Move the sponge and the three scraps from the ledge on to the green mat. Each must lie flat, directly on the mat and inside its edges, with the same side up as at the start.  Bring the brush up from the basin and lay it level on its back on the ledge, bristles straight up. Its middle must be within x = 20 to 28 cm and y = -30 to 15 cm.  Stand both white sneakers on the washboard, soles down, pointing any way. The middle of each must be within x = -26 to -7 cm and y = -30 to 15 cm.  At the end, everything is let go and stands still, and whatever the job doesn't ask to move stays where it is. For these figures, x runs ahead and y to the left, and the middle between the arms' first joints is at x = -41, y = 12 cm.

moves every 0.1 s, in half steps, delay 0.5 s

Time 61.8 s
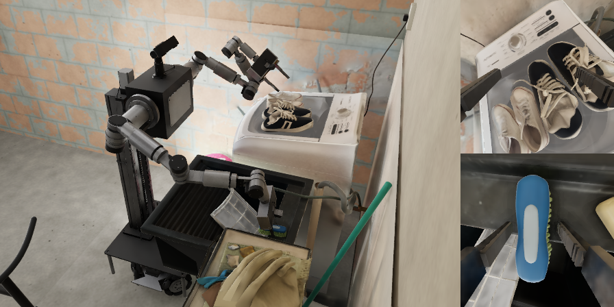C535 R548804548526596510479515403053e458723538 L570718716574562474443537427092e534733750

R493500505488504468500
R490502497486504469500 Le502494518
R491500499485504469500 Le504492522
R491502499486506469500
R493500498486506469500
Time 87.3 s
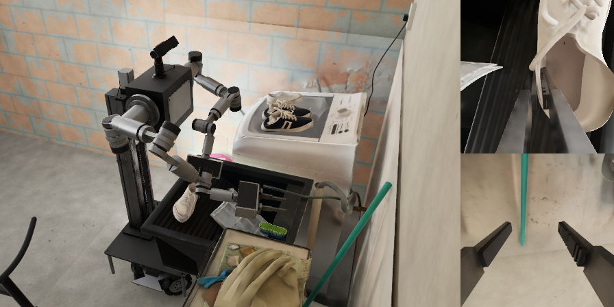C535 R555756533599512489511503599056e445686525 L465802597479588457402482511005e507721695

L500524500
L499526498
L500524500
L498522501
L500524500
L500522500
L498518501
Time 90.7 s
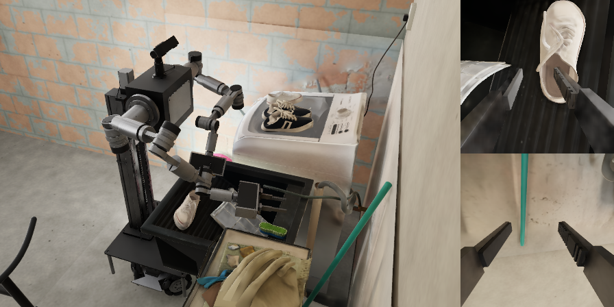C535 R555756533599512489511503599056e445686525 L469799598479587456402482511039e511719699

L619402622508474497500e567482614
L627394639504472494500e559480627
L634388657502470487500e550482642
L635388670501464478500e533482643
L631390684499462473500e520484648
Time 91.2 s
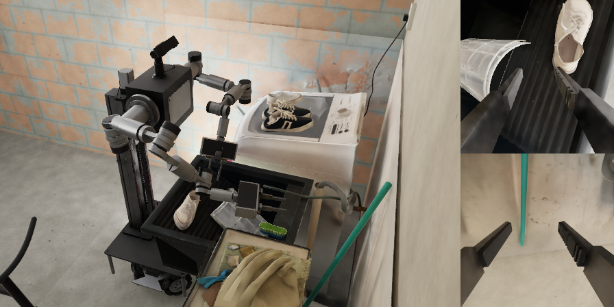C535 R555756533599512489511503599056e445686525 L485786616481590461403478497039e522717713

L620400688496460472500e506488645
L609408692495456468500e493492639
L590422682497458467500e482494619
L571432666497460469500e478498602
L550448637497466474500e476500581
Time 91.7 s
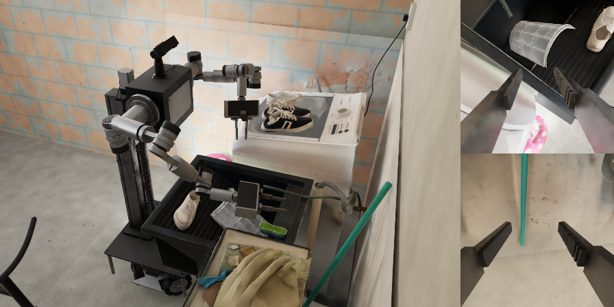C535 R555756533599512489511503599056e445686525 L519756657503592461406490468039e535713748

L533462607497474480500e478502561
L516478562498484488500e487500535
L506492523499494496500e496500512
L501498504
hold
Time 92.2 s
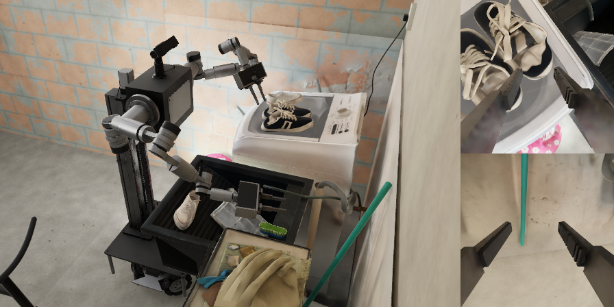C535 R555756533599512489511503599056e445686525 L543735705543584467425513436039e533711779

hold
hold
L509500507498496501500e500508500
L533498526494484502500e498532501
L557504558490470508500e496558501
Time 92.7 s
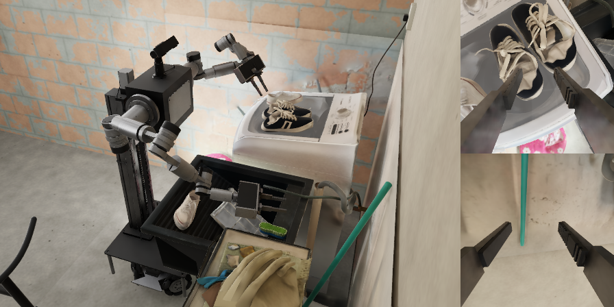C535 R555756533599512489511503599056e445686525 L546730716553580470433518428039e530712787

L570524593487458516500e488584507
L567550625489448523500e479594508
L546576643494444530500e471592508
L519588640497448533500e467584510
L498584618500456530500e469566509
L491554569501474519500e479540508
L494522525499492509500e492514503
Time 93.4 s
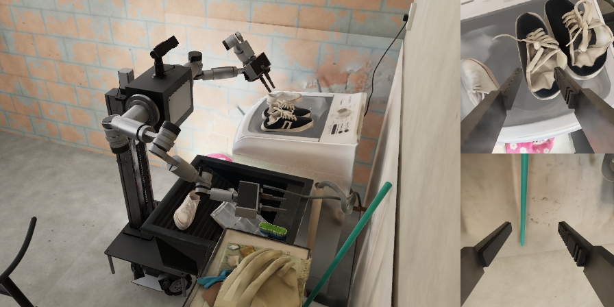C535 R555756533599512489511503599056e445686525 L559733732553582478453507412039e528724788

L498504505
hold
hold
hold
L506512498500494500500
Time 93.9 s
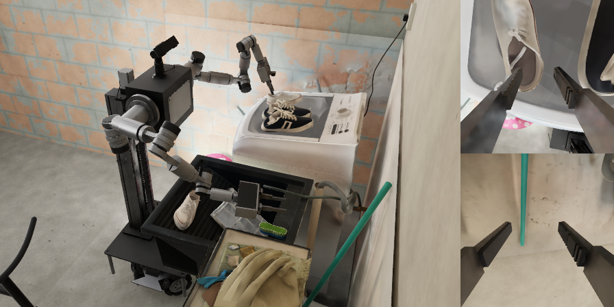C535 R555756533599512489511503599056e445686525 L563751760539592494487498401039e522741790

L509522497500488500500
L506516498500490500500
L506516498e485496529
L510522498e480496537
L507522502
L508522499
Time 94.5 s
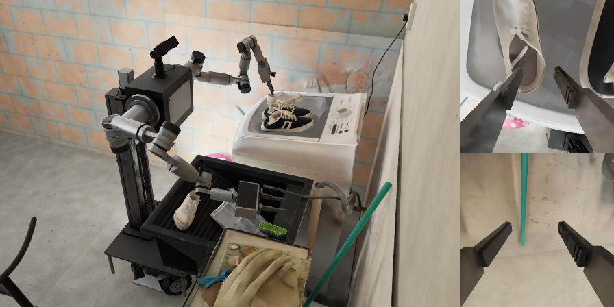C535 R555756533599512489511503599056e445686525 L563752761538592494491498400039e521742791

L511524500
L509522501
L508520499
L508520499
L506518500
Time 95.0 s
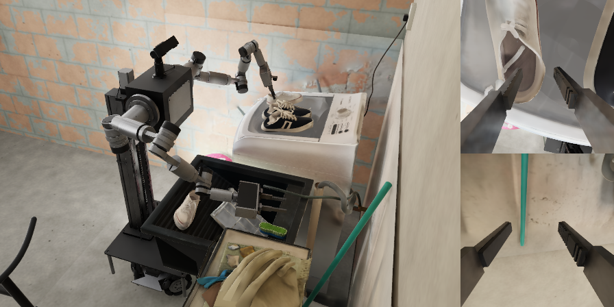C535 R555756533599512489511503599056e445686525 L565757760538592495494497400039e518744795

L506514500
L502508499500500500461
L500502500500500500461
L500500500500500500472
L500500500500500500485
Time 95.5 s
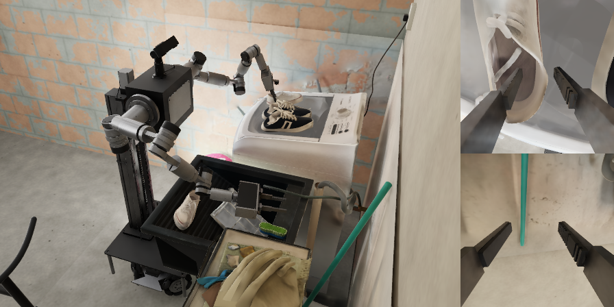C535 R555756533599512489511503599056e445686525 L568763759538592495494497400039e515747796

L500500500500502500494
L500500500500500500495
L500500500500500500495
hold
L500488500
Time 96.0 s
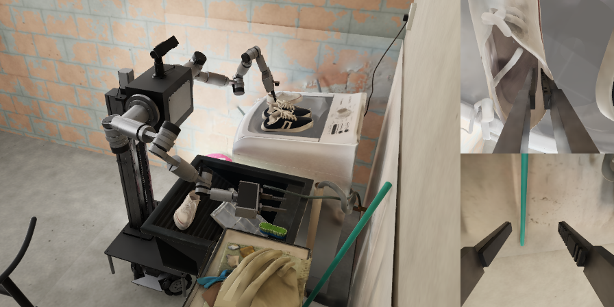C535 R555756533599512489511503599056e445686525 L568765759538592495494497400006e514748796

L500476500
L502472499
L500472500
L500472500
L500472500
L500484500
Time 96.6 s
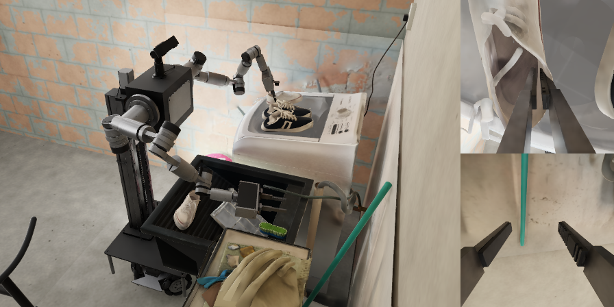C535 R555756533599512489511503599056e445686525 L568763760538592495493498400005e515747796

L502496499
hold
hold
hold
L501490491499504498496e504494499
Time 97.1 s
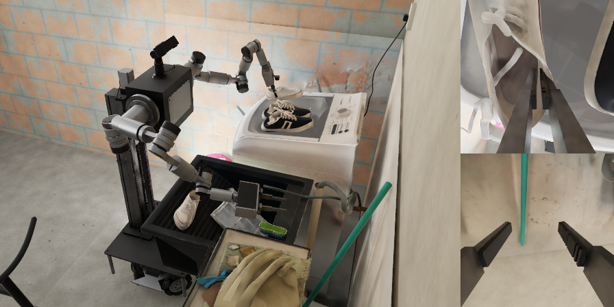C535 R555756533599512489511503599056e445686525 L568756760538592495493498400005e519742794

L500462466497516491496e512478498
L495426434493532481496e519460499
L482402411494546472496e523444500
L463384399496554465496e526430501
L438386399500560464496e522420503
L417398407508562463496e517412505
L403422421513558465496e511410507
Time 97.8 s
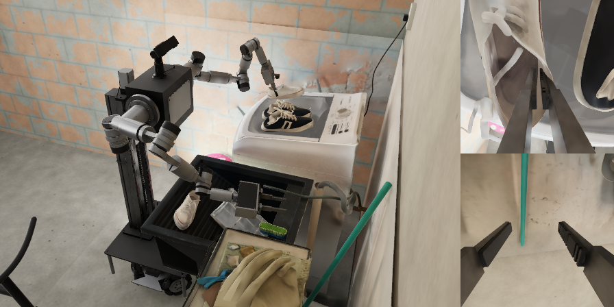C535 R555756533599512489511503599056e445686525 L568750754542590490485496401005e521738794

L400448441516554469496e502416510
L407470462519546472496e496424512
L423492477520534480496e493436509
L443502489516526486496e492452507
L469504496509514490496e494476507
